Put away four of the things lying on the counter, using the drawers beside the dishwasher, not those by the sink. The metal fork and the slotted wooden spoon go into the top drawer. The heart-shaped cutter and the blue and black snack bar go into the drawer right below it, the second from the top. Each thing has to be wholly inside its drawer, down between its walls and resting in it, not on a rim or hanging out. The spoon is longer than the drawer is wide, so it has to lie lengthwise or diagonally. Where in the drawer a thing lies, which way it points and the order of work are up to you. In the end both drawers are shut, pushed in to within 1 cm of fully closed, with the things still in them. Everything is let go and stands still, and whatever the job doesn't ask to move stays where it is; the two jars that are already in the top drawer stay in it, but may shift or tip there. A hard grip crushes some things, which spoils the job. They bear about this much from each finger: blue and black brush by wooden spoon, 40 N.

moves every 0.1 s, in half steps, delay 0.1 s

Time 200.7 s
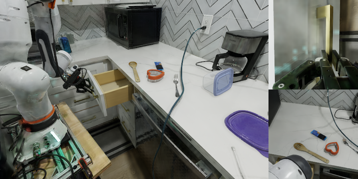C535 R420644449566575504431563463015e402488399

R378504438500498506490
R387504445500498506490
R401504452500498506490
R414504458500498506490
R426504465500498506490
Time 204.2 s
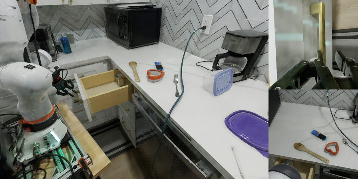C535 R392638439561579501426558465030e391484389

R545360489506502504500
R559362484510500505500
R572378475508502506540
R584378471505506510540
R590392472503506510540
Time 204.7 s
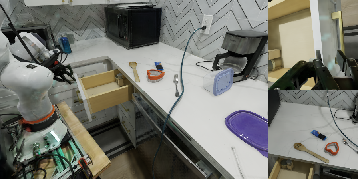C535 R398613441556583500421554471039e381478355

R588406468501504510540
R582424465501504510534
R577434463499504510525
R589434460499506512515
R605432459499508514505
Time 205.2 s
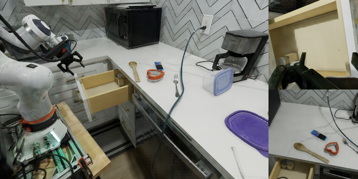C535 R414596441551586501417550477085e380481335

R607442457499510514500
R603452458499508514500
R591460462497506514500
R588470464497506512500
R588474466497504512500
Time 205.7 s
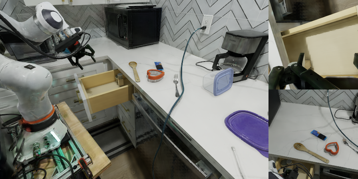C535 R434587437544590500411543484088e380484328

R590478466497504510500e506500496
R592484466497504510500
R592490468499502510500
R592496470499502512500
R594502472497502512500
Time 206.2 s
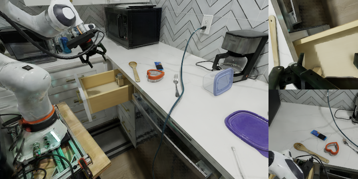C535 R451583431538592498408538490088e382484328

R596506474497502512500
R596508476497502510500
R596508478497502510500
R596508478497502510500
R596508478499502512500
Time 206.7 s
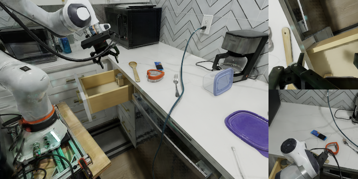C535 R468583426532595498405532495088e385481332

R598508478499502512500
R598508478499502512500
R595508480499502512500
R593508482501502514500
R593508484501504514500
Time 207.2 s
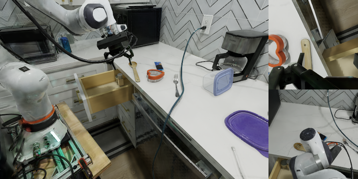C535 R487584420527596497404527499088e392479340

R593508484501504514500
R595508484501502514500
R595508486501502514500
R595508486501502512500
R597508488501502512500
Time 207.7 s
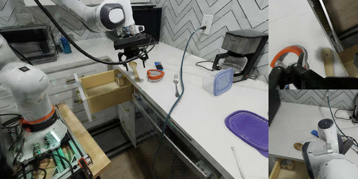C535 R504584415521598497402521505088e401478350

R595508488501502512500
R595508488501502514500
R595508486501502514500
R595506486501502516500
R595506486501502516500
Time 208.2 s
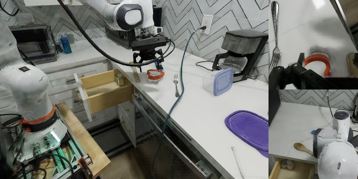C535 R522585410515599498402515510088e410479363

R597510484499502514500
R597514482499502514500
R597516484501502514500
R591522486501502514500
R581524489503500514500
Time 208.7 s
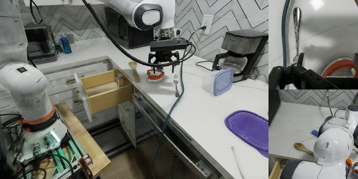C535 R539586406509600498402510515088e422484376

R567526494503500514500
R554524499503500512500
R544518503503498510500
R536514506505498508500
R521508509507496508500
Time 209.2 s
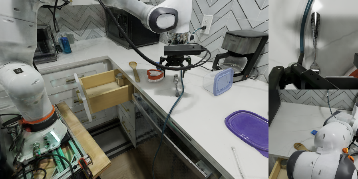C535 R550591402505600496402505518088e432492385

R517506509507496508500
R513506509507496508500
R513506509508496506500
R515508509508498506500
R516510507508498506500
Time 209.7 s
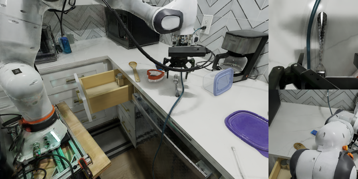C535 R554592402503600496402504519088e436495387

R511508509508496506500
R505504508508496506500
R501500512508496506500
R499498512508496506500
R499498512510496507500
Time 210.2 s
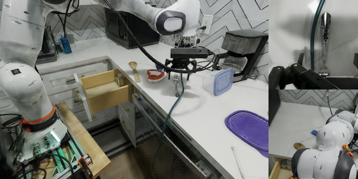C535 R556593401503600496402503520088e439497387

R499498512510496505500
R499498508508496504500
R500500504
hold
hold
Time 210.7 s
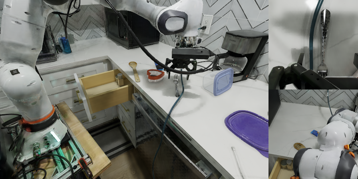C535 R555593402500600500402500518088e440497387

hold
hold
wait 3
R500498500498500500460
R500498500500500500460
R498498500498500500460
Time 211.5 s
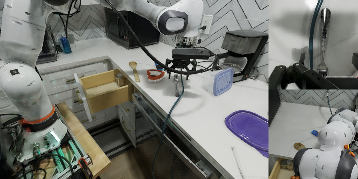C535 R555593403500600500402500518079e440497387

R498500498498500500460
R498500498498500500460
R498500498498500500467
R498500498498500500477
R498500498498500500487
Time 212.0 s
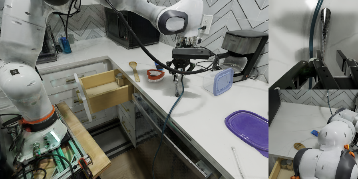C535 R555593403500600500402500518027e440497387

hold
hold
hold
hold
hold
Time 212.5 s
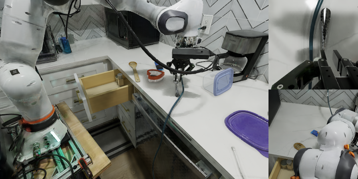C535 R555593403500600500402500517019e440497387

hold
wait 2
R499516488
R497534478
R499550480
R505558484
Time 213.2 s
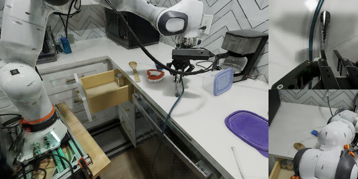C535 R555595401499600499402499518019e440498387

R508556493
R508552499504500496500
R508544504506500496500
R506536506508500497500
R505524508508498497500
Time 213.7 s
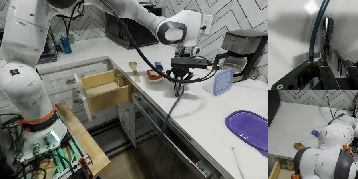C535 R555604399499600496402499519019e442500389

R505516508510498497500
R505510508510498497480
R505510508510498497480
R503510508508498497484
R503510508508498497490
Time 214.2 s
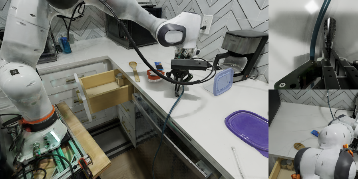C535 R555605399499600496402500519010e442500389

R501510508508498499490
R498510506506498500490
R496510506
R496510506
R494510504
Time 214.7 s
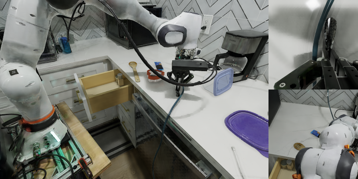C535 R556605399500600499402500518010e443500388

R494510504
R485480509
R477448515
R477404515
R479364509
R482378499
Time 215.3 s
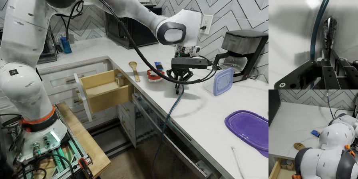C535 R556601401500600501401500517010e441499387

R486410493
R489450489494506502490
R493476488492506501490
R495486488492506503490
R495486488492506503490
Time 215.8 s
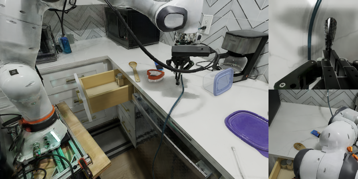C535 R554589402501600503401500516010e438494384

R497484492492506501490
R500484496494504500490
R502488500
R502492500
hold
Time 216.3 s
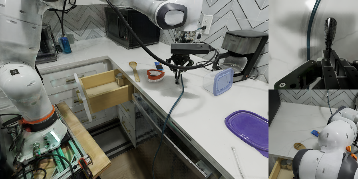C535 R553588401500600499402500519010e437494384

hold
hold
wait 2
R475502514502504500490
R452502527502510500490
R425502539502514500490
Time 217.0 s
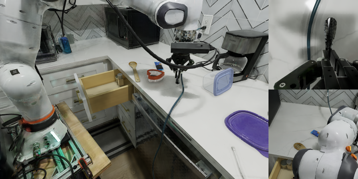C535 R553587402500600499402500520010e436494384

R409500546502518500490
R401500548502518498490
R399500546504520496490
R397502544504520496490
R397504542506520496490
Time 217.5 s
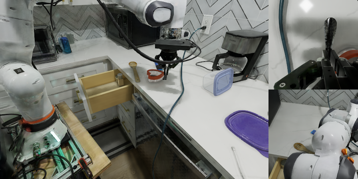C535 R539587411499600497405500531010e428489383

R397504542506520496490
R397504542506520496490
R397504544506518496490
R397504546506518496490
R397504548506518496490
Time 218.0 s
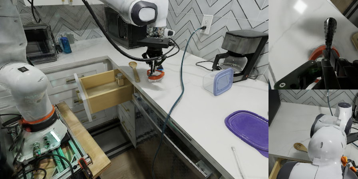C535 R523587419499600497410500543010e418483376

R397504548506518496490
R399504550506518496490
R399502548506520496490
R399502548506520496490
R399502548506518496490
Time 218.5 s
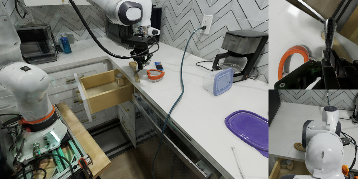C535 R507587428499600497416501554010e411480369

R399504548506518496490
R401504546506518496490
R401504546506518496490
R401504544506518496490
R403504544506518496490
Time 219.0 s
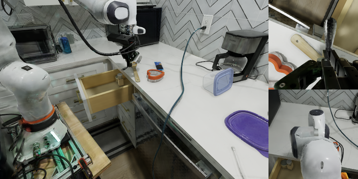C535 R490587437499600497423501564010e406478364

R403504544506518496490
R403504544504518498490
R403504544504518498490
R403506544504520498490
R403506542504520498490
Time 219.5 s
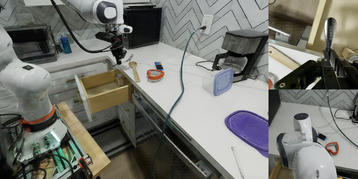C535 R474587446499600498432501573010e402477360

R405506542504520498490
R405512542504520498490
R405518542506520498490
R405524542506522498490
R407538540506522500490
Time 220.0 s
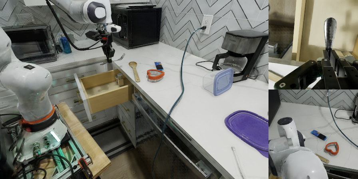C535 R458587454501600497442503582010e399477360

R412550536506522500490
R416558535506520502490
R428576531504514502490
R438590528504508504490
R446598525504506504490
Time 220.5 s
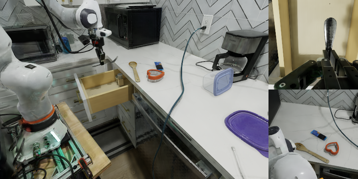C535 R444595461502600498452502587010e398477363

R459606517
R467610514
R471610510
R475610508
R478612507
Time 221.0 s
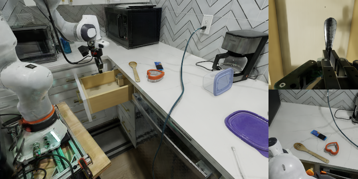C535 R439612463501600499453502588010e401479373

R480610505
R480612503
R480612503
R482606503
R484582501
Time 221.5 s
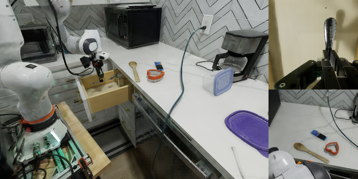C535 R437631464501600499454501589010e404483386

R486572501
R488560503
R490554505
R490550505
R494538506
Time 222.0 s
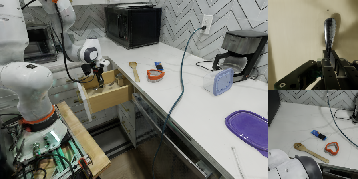C535 R435642463501600499454502589010e406487396

R496532506
R496528508
R496528508
R496530506
R496528506
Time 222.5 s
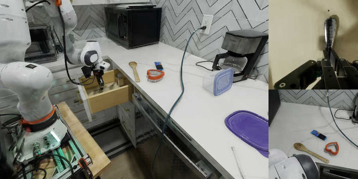C535 R435646463501600499454502589010e407489399

R498528504
R498526504
R498522504
R498516504
R498512504
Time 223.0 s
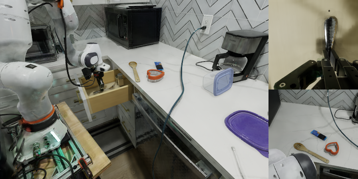C535 R435649463501600498455502589010e408491402

R498510504
R498510504
R498510504
R498510502
R500506500
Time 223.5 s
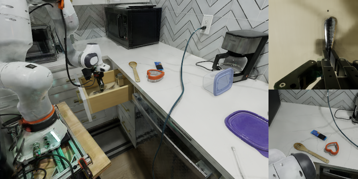C535 R435650464500600499454501589010e408492402

hold
hold
hold
hold
hold
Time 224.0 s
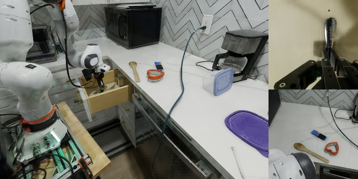C535 R435651464500600500454500589010e409492403

R500498500500500500516
R500498500500500500516
R500498500500500500516
R500498498500500500506
hold
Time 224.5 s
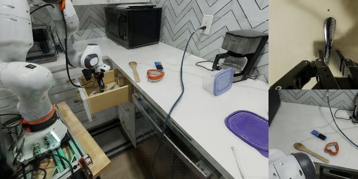C535 R435651464500600500453500589027e409492403

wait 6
R500466498
R502432496
R511386491498490500540
R521352481498482500540
R540336468498468498540
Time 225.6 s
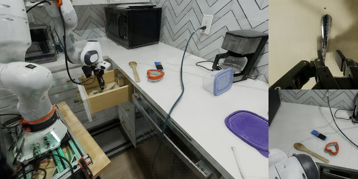C535 R436643465499600500452499588035e407489397

R553332457498456498540
R562340446498450498538
R564346442498446498529
R568352444498446498519
R569354450498446498510
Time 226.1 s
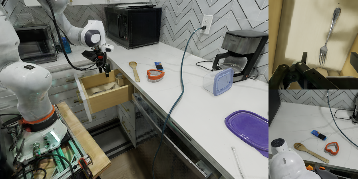C535 R446614461499600501429499571083e403479375

R573366459496448498500
R578380465496450498500
R582406473496454496500
R583426479496456496500
R589448486494456496500
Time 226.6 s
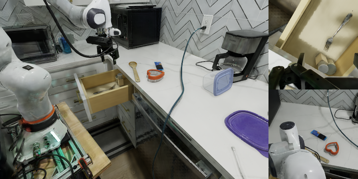C535 R459591455499600503411498545088e400477361

R595464490494454498500
R602486496492456497500
R610504503492460497500
R612518509492462497500
R607532515492464499500
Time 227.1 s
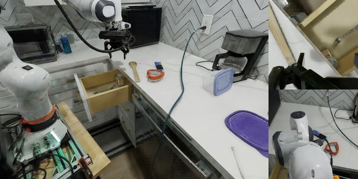C535 R475584453500600503402500518088e403478363

R599536518492468499500
R589536520494472500500
R577532519494478500500
R561524516496484500500
R551522515496488498500
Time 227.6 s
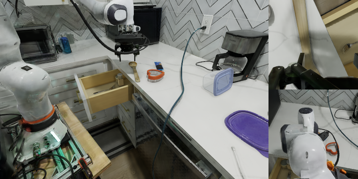C535 R489589454499600501400499499088e409480374

R545520513498488498500
R541518513498490498500
R539518511498492498500
R537518510498492498500
R537518510498494498500
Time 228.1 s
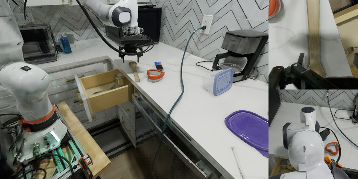C535 R494592454499600501400499491088e412481378

R537518510498494498500
R531514510
R529512510
R525510510
R523508510
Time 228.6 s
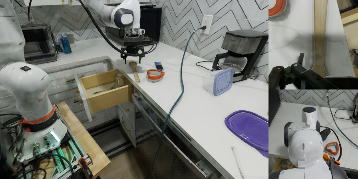C535 R496594455499600500401499487088e413482381

R522506507
R520506507
R520506507
R520506507
R516506507
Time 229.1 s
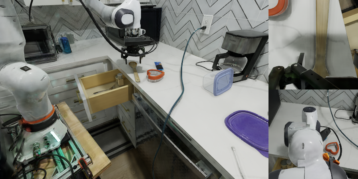C535 R497594455499600500401499487088e414483381

R512506507
R506502504
hold
hold
R496498500
